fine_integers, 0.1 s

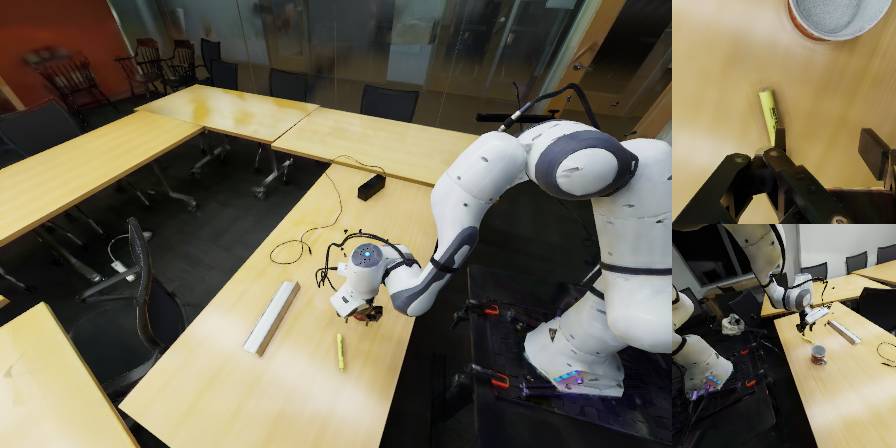R 552 34 151, 4 -2 -100, -99 -13 -4, 59. Camera 494 433 978, 21 -68 -70, -96 -28 -1
55209,3436,15126,-23508,20656,-671,5916

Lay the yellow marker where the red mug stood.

57834,6743,13042,-24622,19336,-122,5909
